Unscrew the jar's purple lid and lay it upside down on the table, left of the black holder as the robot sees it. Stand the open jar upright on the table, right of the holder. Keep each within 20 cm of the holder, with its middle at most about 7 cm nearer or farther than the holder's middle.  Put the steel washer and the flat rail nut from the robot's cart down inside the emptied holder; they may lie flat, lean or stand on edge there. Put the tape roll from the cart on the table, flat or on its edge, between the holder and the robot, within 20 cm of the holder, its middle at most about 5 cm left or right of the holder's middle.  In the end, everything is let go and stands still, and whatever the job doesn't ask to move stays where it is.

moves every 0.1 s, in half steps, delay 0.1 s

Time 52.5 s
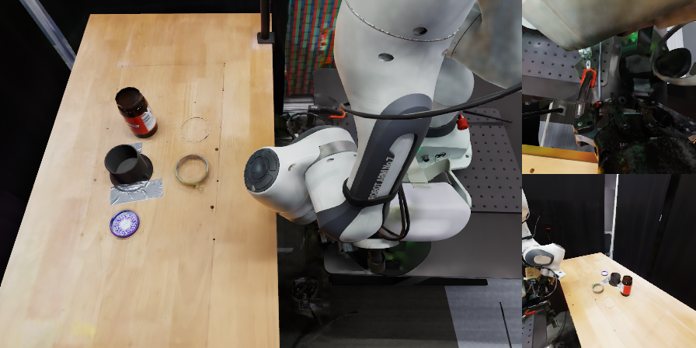C563 R545690312549587506511501401039e555525336

R496504495499500498461
R496504498499502498461
R496504501499502498464
R498500504500502497474
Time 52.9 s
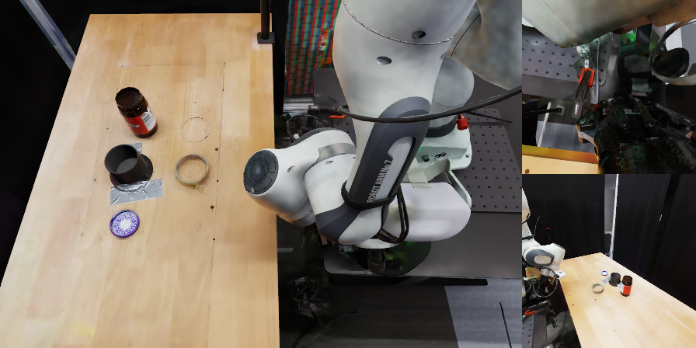C563 R544690311549587505511500401019e555526336

R499500506502502499481
R499500506502500499481
R499500506502500499481
R499500506
R499500506
R499500506
R499500506
R495484504
R491470504
R467444502
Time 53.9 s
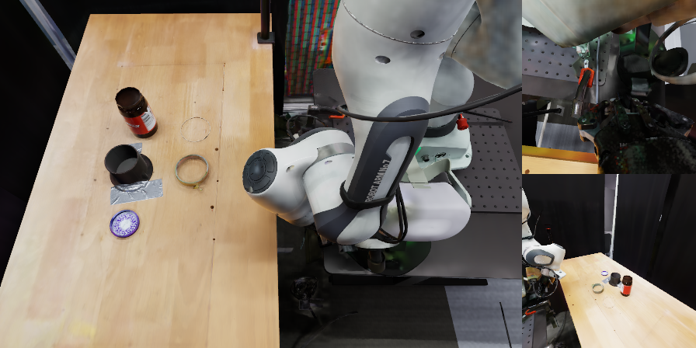C563 R544689311550587505510500401019e555525336

R446420500
R444384499
R454358499
R477382502
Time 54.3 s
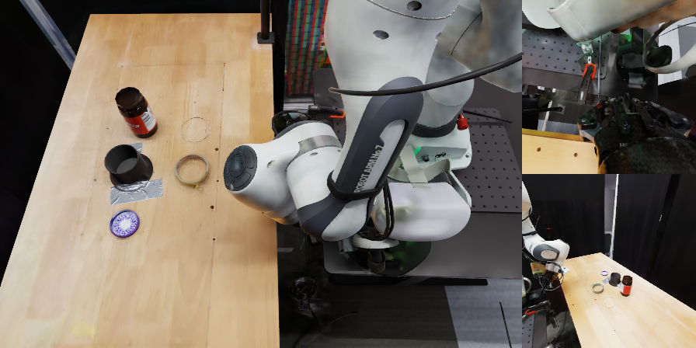C563 R536680310551586505511499401019e558523340

R495414506
R507450510
R512472513
R513482515
